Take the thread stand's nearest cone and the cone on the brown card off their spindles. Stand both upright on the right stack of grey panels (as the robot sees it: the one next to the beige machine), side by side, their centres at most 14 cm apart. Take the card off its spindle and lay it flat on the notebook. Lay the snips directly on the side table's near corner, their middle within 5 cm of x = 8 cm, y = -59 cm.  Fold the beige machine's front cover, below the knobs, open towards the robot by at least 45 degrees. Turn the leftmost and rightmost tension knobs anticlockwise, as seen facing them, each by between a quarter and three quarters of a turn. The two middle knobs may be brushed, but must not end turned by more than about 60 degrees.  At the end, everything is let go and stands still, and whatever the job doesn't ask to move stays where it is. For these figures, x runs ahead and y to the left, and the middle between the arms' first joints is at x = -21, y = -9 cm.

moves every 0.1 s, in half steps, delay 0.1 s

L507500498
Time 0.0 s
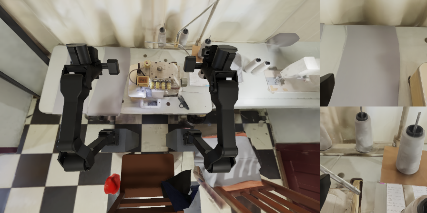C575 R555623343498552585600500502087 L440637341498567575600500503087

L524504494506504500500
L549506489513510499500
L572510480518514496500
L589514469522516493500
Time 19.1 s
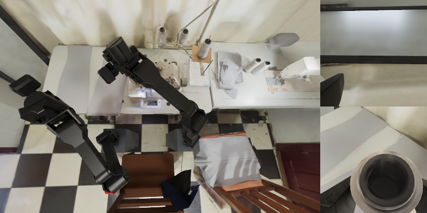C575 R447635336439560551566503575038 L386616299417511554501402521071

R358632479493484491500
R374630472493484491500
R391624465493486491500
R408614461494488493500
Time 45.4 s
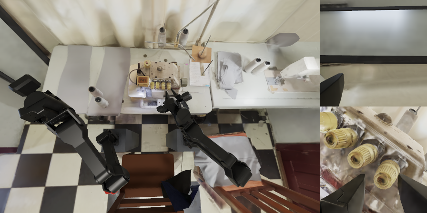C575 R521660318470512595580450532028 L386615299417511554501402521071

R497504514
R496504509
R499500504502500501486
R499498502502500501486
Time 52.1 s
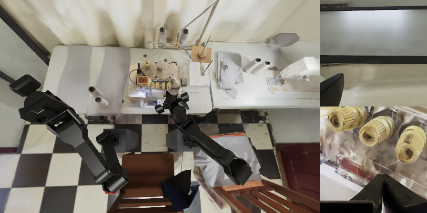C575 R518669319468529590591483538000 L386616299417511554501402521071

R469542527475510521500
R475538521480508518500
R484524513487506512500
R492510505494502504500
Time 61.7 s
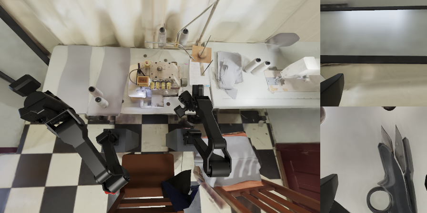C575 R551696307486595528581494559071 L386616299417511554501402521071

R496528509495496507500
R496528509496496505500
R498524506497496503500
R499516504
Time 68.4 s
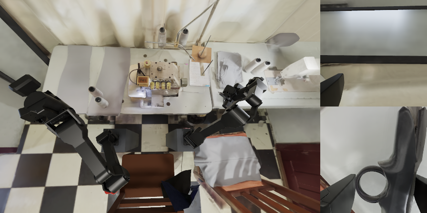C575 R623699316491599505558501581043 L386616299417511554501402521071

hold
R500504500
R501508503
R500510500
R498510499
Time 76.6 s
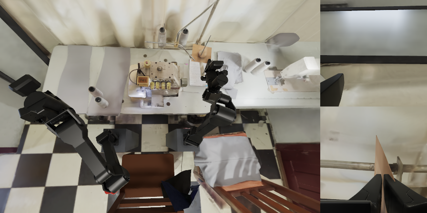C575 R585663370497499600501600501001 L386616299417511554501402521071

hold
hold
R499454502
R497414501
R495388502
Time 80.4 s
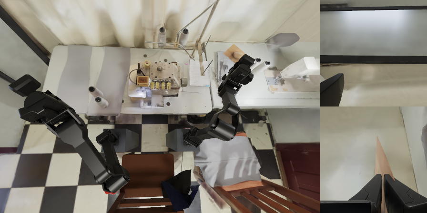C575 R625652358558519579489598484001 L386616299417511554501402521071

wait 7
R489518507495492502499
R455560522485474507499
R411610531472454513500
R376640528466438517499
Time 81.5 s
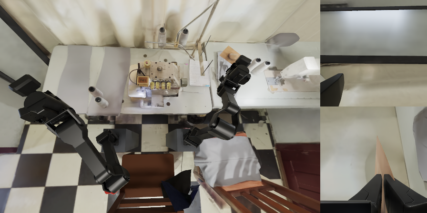C575 R617663361544529585487596474001 L386616299417511554501402521071

R364642511466436521499
R377614497473444520499
R416572492484462515499
R463530495493482506499
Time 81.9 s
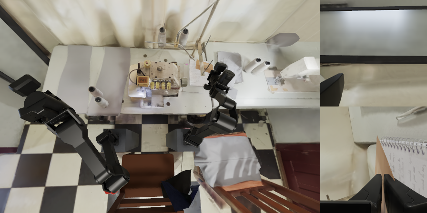C575 R593685362505549587488587452001 L386616299417511554501402521071

R494506498
hold
hold
hold
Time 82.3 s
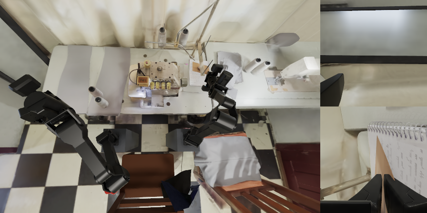C575 R592686362503549587489587451001 L386616299417511554501402521071

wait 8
R500508500
R500516500
R500516500
R500510500
R498508499499500502540
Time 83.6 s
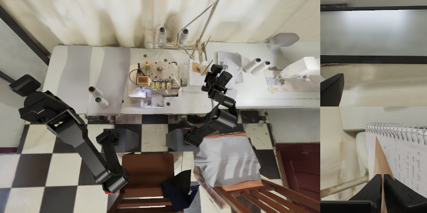C575 R592687362503548587489587452001 L386616299417511554501402521071

R501504498499502502540
R501504498497502501540
R501502498500500500540
R500500500500500500528
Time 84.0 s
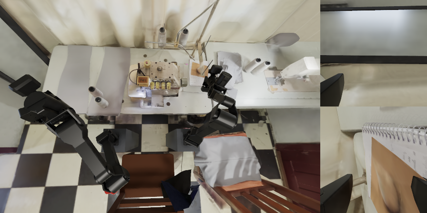C575 R592688362503549587489587451060 L386616299417511554501402521071

R501500498500500500517
hold
hold
hold
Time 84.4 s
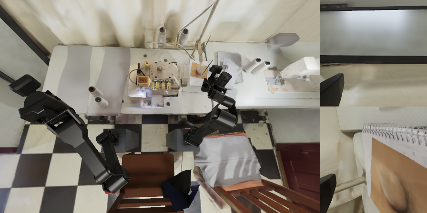C575 R592688362503549587489587451077 L386616299417511554501402521071

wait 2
R500500489
R500500477
R499502470
R499502470
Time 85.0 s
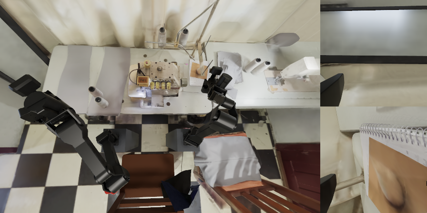C575 R592688358503549587489587451077 L386616299417511554501402521071

R498502471
R498500471
R499504470
R497502473
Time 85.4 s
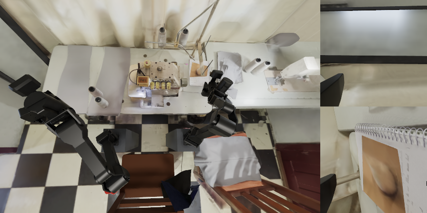C575 R592689352503549587489587451077 L386615299417511554501402521071

R502464460498504499500
R509422448500508500500
R512404440499510502500
R511400442500510500500
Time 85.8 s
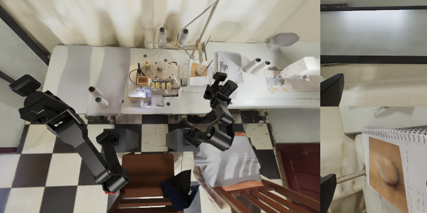C575 R594676343508549587486587452077 L386615299417511554501402521071

R504440465500506500500
R502482490
hold
hold
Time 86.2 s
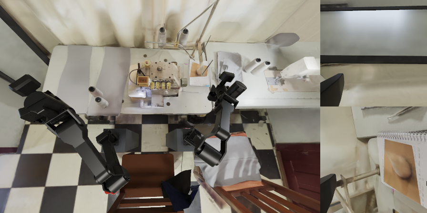C575 R595668339510549587485587453077 L386615299417511554501402521071

hold
hold
hold
hold
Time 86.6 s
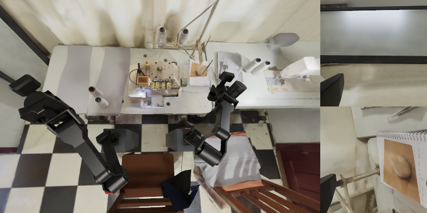C575 R595668339510549587485587453077 L386615299417511554501402521071

hold
hold
hold
hold
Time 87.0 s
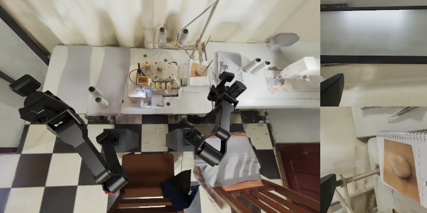C575 R595668339510549587485587453077 L386615299417511554501402521071

hold
hold
hold
hold
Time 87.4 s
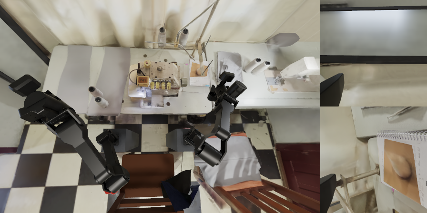C575 R595668339510549587485587453077 L386616299417511554501402521071

done
